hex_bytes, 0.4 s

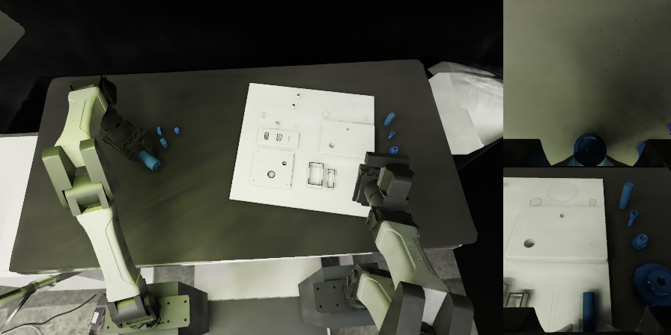R 290 855 306, 8 66 74, 99 0 -11, 36. L -301 853 394, 19 97 -15, 61 0 79, 30. Camera 877, -1 92 40, 100 1 0

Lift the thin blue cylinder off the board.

7E37FF80C8027E2803844800800800800800800FFF
